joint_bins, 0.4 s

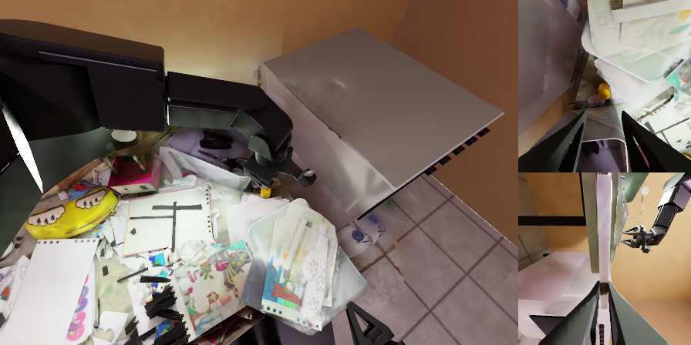R joints 41 32 31 -79 89 -59 13, 189 -181 18, 87 50 -4, 4 3 100, 12. L joints 73 -13 -105 86 55 -43 -63, 470 -3 108, 0 0 -100, -82 57 0, 51. Torso joints 20. Base. Camera 218 24 565, 50 -1 -86, -1 -100 1

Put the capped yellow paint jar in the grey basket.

128 128 128 128 128 128 128 0 127 128 128 126 125 128 129 129 128 128 128 128
